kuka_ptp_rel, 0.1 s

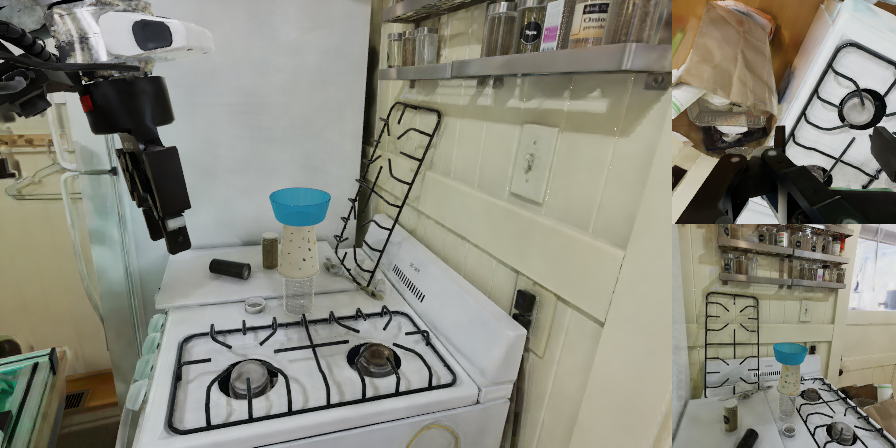R joints -5 -55 -12 -158 -14 113 -23, 299 -114 319, 16 -9 -98, -22 97 -13, 64. Camera 286 -534 478, 42 84 -33, 90 -43 4

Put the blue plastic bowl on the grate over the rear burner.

PTP_REL {A1 0.93, A2 2.19, A3 0.11, A4 1.47, A5 1.29, A6 0.05, A7 0.90}
GRIP(35.1)
